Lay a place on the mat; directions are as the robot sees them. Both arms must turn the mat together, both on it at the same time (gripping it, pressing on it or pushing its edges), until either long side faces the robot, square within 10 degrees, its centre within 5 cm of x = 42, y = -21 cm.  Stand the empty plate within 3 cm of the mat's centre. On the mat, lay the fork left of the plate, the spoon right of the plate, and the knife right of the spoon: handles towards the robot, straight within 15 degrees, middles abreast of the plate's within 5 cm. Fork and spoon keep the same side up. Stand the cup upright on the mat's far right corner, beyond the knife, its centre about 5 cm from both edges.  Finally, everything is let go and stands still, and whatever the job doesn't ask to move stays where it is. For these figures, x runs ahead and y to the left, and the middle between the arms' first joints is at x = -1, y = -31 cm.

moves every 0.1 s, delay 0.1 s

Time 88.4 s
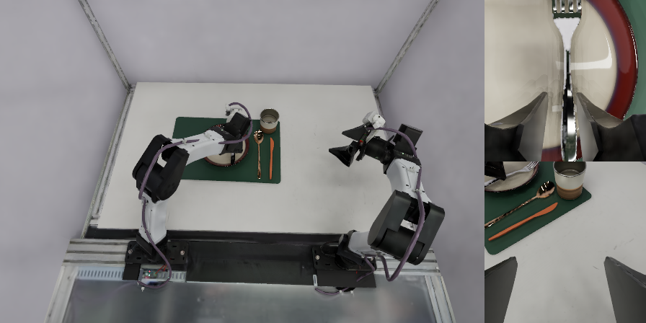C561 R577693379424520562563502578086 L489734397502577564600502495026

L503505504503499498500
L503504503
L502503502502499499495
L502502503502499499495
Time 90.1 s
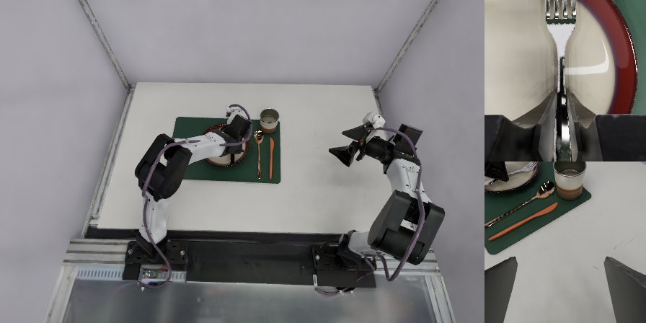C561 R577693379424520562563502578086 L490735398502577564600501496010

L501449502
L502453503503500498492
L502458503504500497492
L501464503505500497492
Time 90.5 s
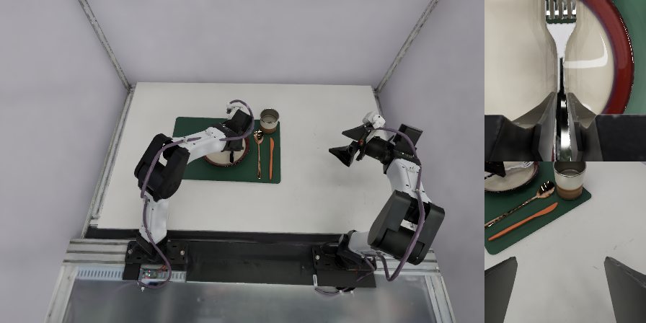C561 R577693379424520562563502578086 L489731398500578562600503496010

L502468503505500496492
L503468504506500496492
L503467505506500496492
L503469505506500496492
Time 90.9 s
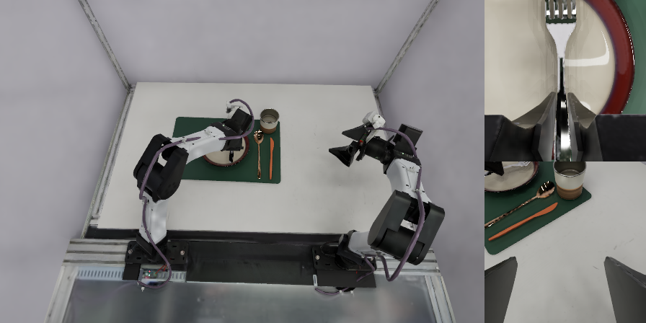C561 R577693379424520562563502578086 L489729397500578562600503496010

L503476505505500497492
L502487503503500498492
hold
L499506499
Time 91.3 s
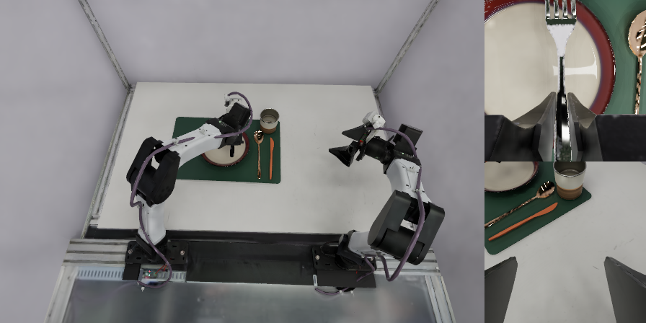C561 R577693379424520562563502578086 L490721399503575567600499496010

L499507499
L499506499
L499506499
L499506499
L499506499
L499506499
L499506499
L499506499
L484506499
L469506499500499501492
L460504499
L455493502503500499492
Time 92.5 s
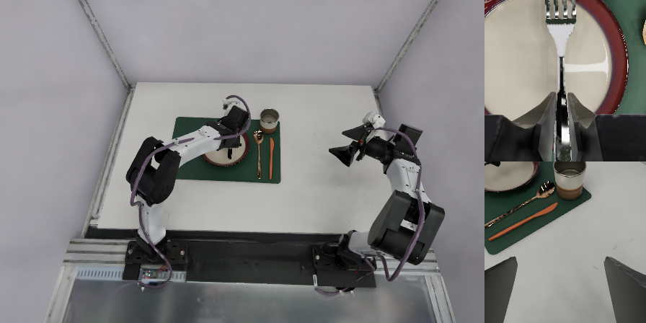C561 R577693379424520562563502578086 L483728396498578563600504498010

L460480507507502496492
L466476507509504495492
L466479506508505496492
L465483506507505496492
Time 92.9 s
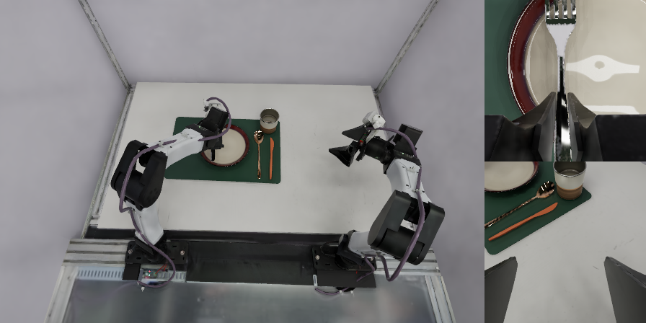C561 R577693379424520562563502578086 L468726397497576565600503502010

L466486505506506497492
L465487505506506497492
L465487505507506497492
L470487505507506497492
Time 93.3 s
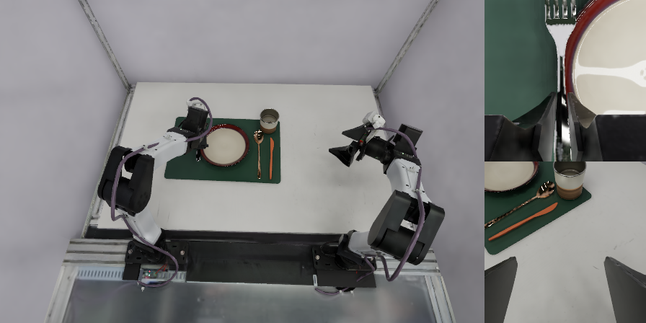C561 R577693379424520562563502578086 L454726397496575566600502503010

L479501505507506497492
L489513506507507497492
L499520506506507497492
L504521507505506498492
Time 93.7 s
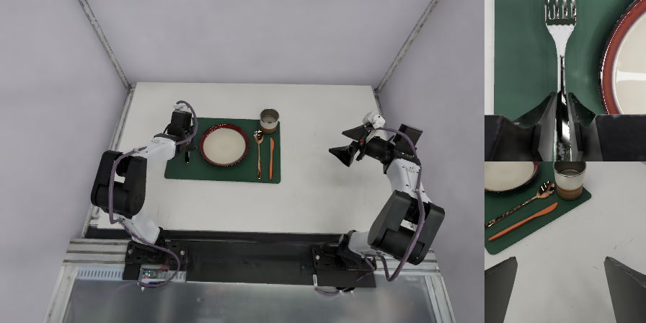C561 R577693379424520562563502578086 L446731396497574568600501502010

L507517511505505498492
L507516509504505498492
L506512507503505498492
L506508506503504498492
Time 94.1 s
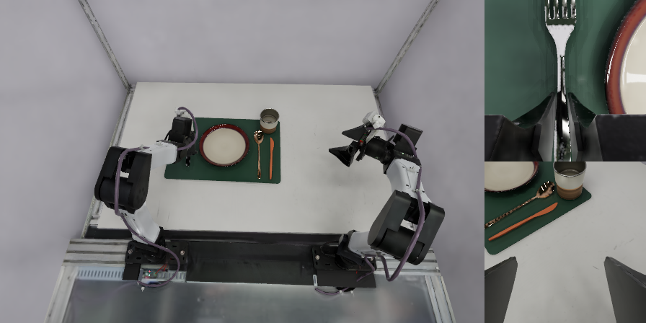C561 R577693379424520562563502578086 L446736397498572569600501501010

L505505506503504498492
L505504505502504498492
L505504504502504498514
L504503503501504499507
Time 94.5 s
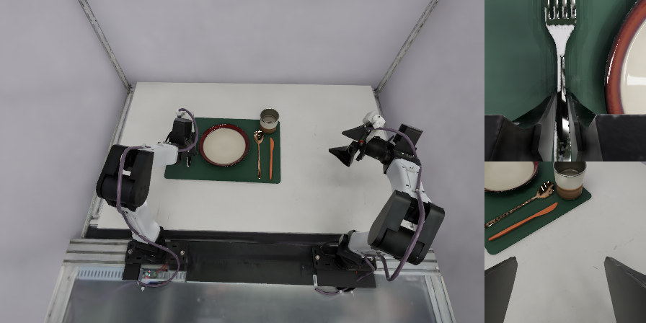C561 R577693379424520562563502578086 L447737398499571570600501501010

L504503502501504499513
L504503501500504499500
L504500500500503499506
L503497500500503499500
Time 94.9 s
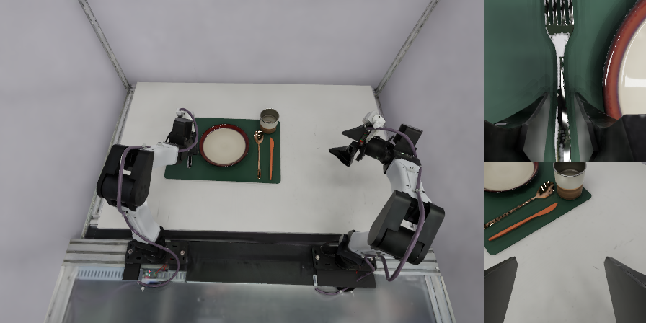C561 R577693379424520562563502578086 L447737399500570571600500499023

L502485499
L501474499
L505452498
L510428499503502499500
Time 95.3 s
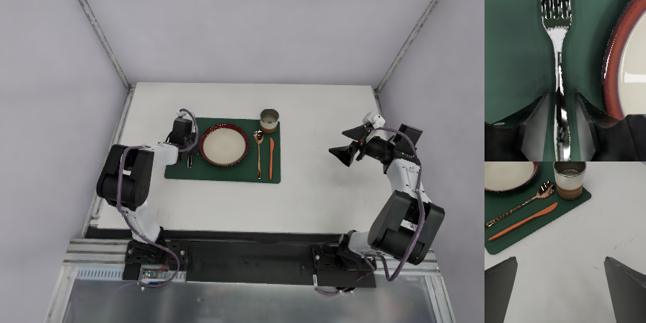C561 R577693379424520562563502578086 L447737397500573568600501499024

L526415495508504498519
L539419486510505498519
L550432474508507499529
L551441470506505499516
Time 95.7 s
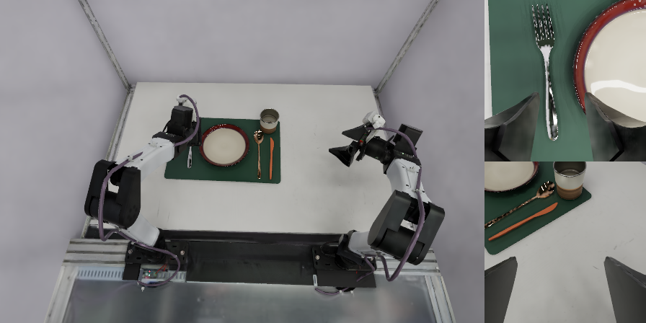C561 R577693379424520562563502578086 L457713396507565576600500491046

L547441473507503499526
L544436474509501499516
L544432475510501498526
L543431475511500498516
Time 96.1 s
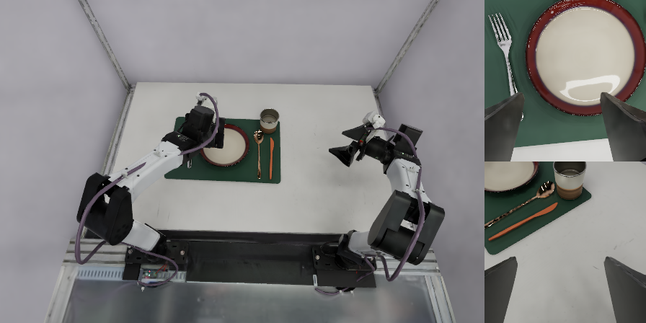C561 R577693379424520562563502578086 L475699388514560579598501481076

L525449482508498498511
L507468489505496498500
L492483495502494499500
L489487498501494499500
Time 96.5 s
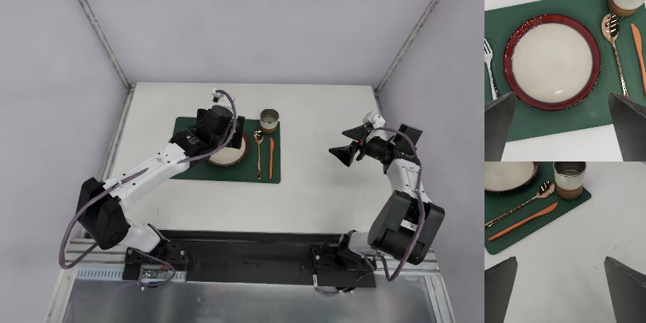C561 R577693379424520562563502578086 L484689384517556581598502478086

L492486498502495498500
L494485499502496497500
L495484500502497497500
L497485500502498497500
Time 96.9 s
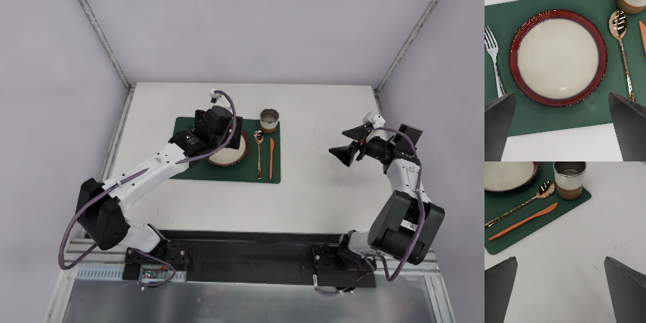C561 R577693379424520562563502578086 L482688383515556582598502481086

L499490501
L500499500
L501504499
L501505500
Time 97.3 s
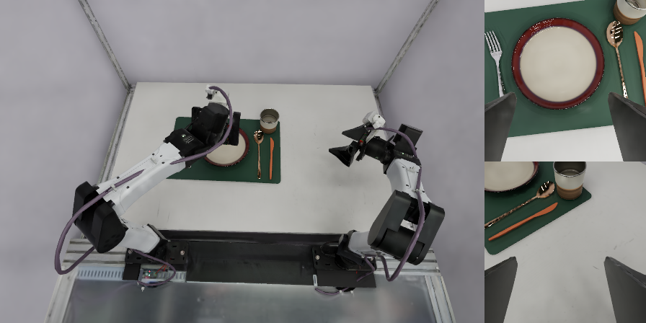C561 R577693379424520562563502578086 L482685384515554583599500483086

L501505500
L501504500
L501504500
L501504500
L501504500
L501504500
L501504500
L501504500
L501504500
L501504500
L501504500
L501504500
L501503500
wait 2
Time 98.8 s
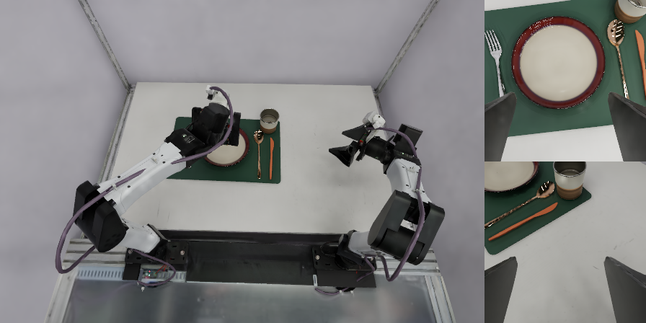C561 R577693379424520562563502578086 L482686384514554583599500483086

hold
hold
hold
hold
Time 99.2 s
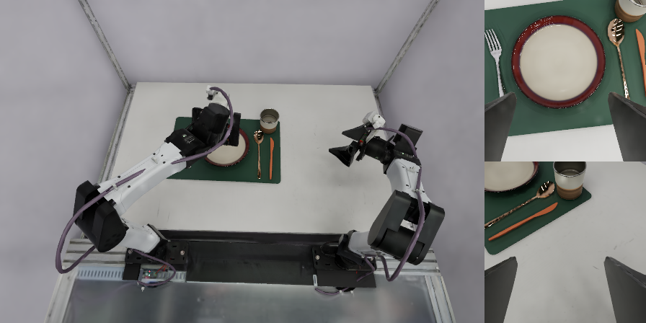C561 R577693379424520562563502578086 L482686384514554583598500483086

done
